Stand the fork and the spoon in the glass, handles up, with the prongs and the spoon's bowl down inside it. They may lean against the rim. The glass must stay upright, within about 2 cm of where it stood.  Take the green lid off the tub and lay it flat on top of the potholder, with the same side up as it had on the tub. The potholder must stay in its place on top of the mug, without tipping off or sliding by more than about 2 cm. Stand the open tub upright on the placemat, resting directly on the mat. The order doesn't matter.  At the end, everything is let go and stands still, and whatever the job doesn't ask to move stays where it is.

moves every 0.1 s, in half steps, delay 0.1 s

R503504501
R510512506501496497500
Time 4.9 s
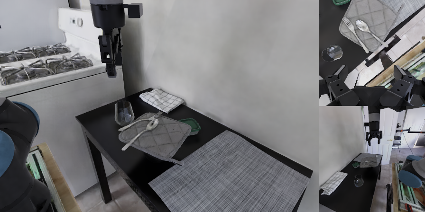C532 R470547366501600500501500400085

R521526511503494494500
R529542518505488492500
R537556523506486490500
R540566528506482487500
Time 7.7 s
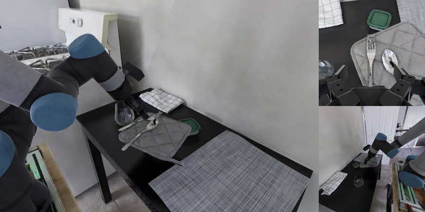C532 R484592383542586528555500417085

hold
R500502500500500500460
R500504500500500500460
R500508500500500500460
R500510500500500500460
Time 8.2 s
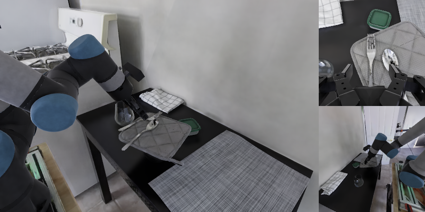C532 R484593383542587528555500417060

R501512502500500500472
R503512501500500500482
R501514502
R500516500
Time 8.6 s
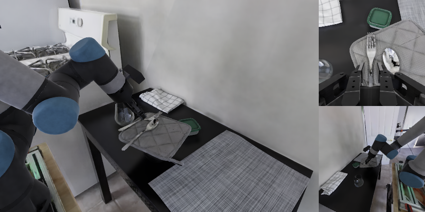C532 R484595383542587528555500417024

R500516500
R500516500
R501514502
R501512502
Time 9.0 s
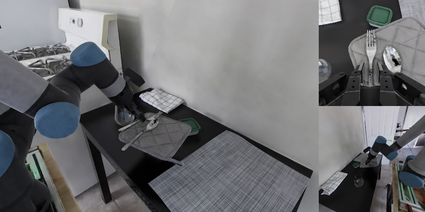C532 R484597383542587528555500417024

R501508502
R500506500
R500502500500500500476
R498502501500500500476
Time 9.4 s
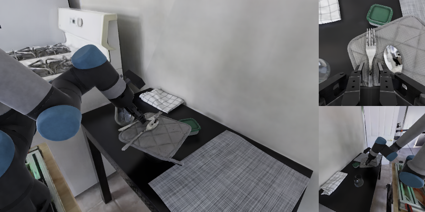C532 R484599383542587528555500417024

R498500501500500500478
R501500502500500500493
R500500500500500500493
R500500500500500500493
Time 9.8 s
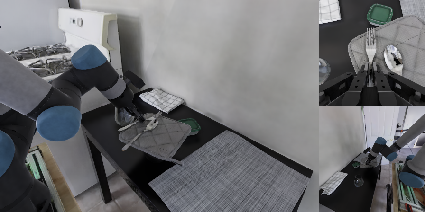C532 R484599383541587528555500417007

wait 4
R501488502
R501478502
R501456502
R502444499
R481424527494504513493
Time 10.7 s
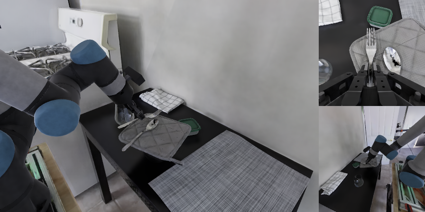C532 R484594383541587528555500417007

R460418558486508527493
R449416574481510539493
R453426565481508539493
R473456537489506525493
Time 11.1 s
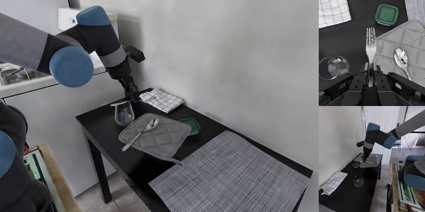C532 R477580392527595519552502414007

R490482518496502509493
hold
hold
hold
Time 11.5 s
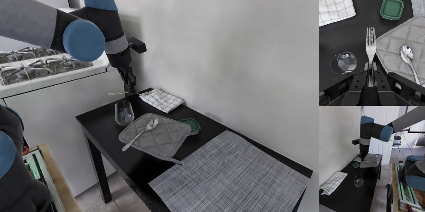C532 R475576396520597515550503413007

hold
R498504501499500503493
R496508509496500509493
R491512519493502520493
R486514531491502531493
R480516537488504542493
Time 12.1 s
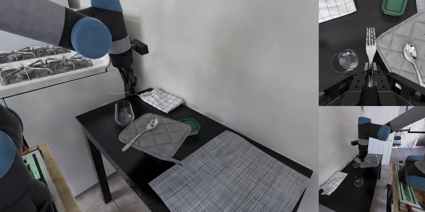C532 R474578398512598512549505413007

R475516545485504549493
R468514549480508553493
R464510549477508555493
R460506547475510556493
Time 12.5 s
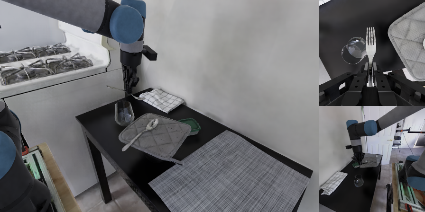C532 R469581405482598502543510410007

R459500545474510555493
R459494545472512551493
R463490543472512547493
R467488538473510541493
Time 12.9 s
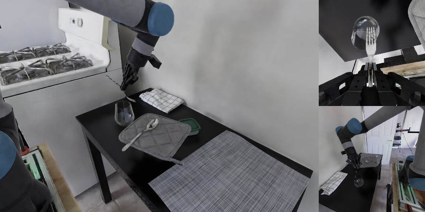C532 R462581413450586489534508406007

R473490532476508535493
R480490526482506525493
R487494517489504516493
R493496509495502508493
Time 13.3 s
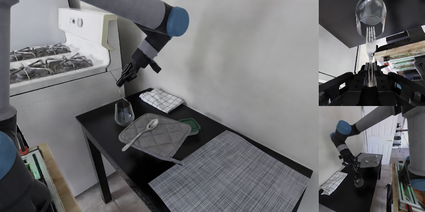C532 R458580418433572481528501404007

R498498504
hold
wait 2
R502536503
R503616505
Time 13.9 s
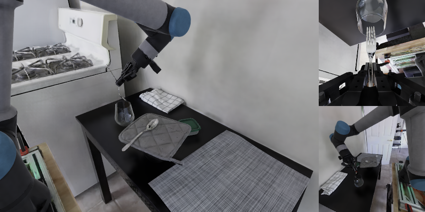C532 R457580419431570480528500404007

R498684501
R491672496
R491592493
R495528496
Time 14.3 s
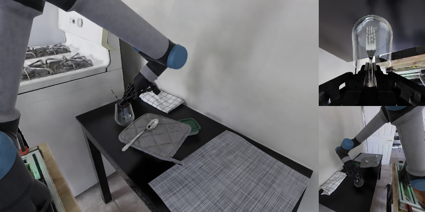C532 R457606419431570480528500404007

R497502499
hold
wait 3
R499500498500500500514
R500500500500500500508
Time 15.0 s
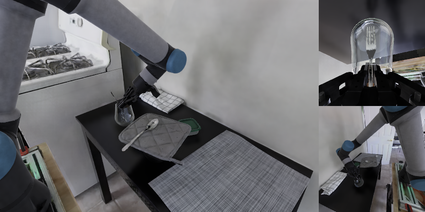C532 R457608419431570480528500404007

R500500500500500500508
hold
hold
hold
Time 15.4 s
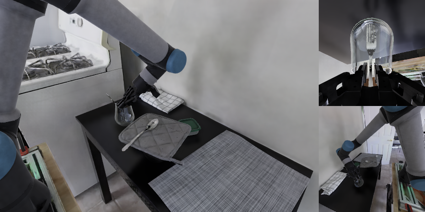C532 R456608419431570480528500404015

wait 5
R511490503
R519480505
R530456508500500500509
R533440508500500500509
